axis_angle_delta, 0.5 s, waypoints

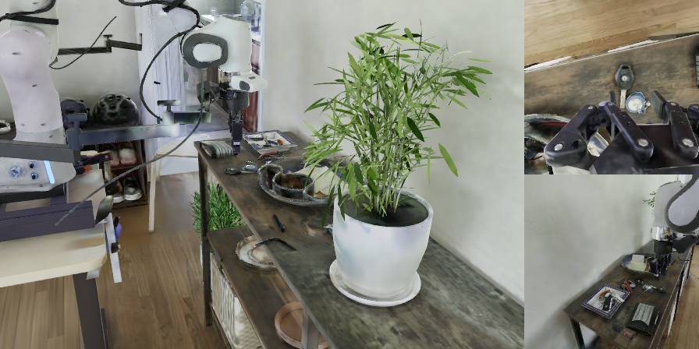R 493 -79 82, 0 0 -100, 22 98 0, 50. Camera 120 -1325 553, 31 86 -39, 94 -34 1

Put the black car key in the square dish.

position: -0.9 -0.3 -6.9; rotation: -0.71 -0.41 0.58 0.2; gripper: 5.0
